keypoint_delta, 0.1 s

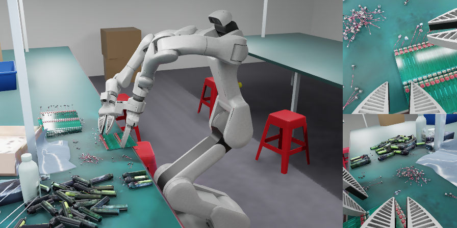R -341 761 1815, -3 46 -89, -99 14 10, 19. L -240 795 1760, -33 94 -3, -8 0 100, 38. Base. Camera 830, 0 34 94, 100 0 0

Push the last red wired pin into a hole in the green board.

R483482503516523515506519510 L500500500500500505500500496 B500500500
